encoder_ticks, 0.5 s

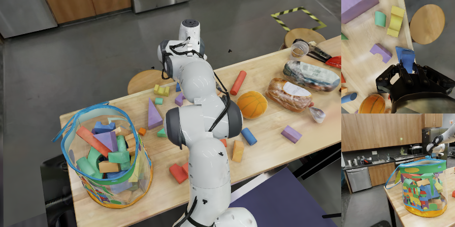R joints -21 38 -10 -79 7 118 87, 643 -348 63, 1 0 -100, 87 -50 0, 31. Camera 3 147 1031, 44 -28 -85, -54 -84 0
1812,2477,1929,1151,2130,3390,3043,31

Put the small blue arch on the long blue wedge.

1817,2477,1924,1152,2128,3384,3042,0
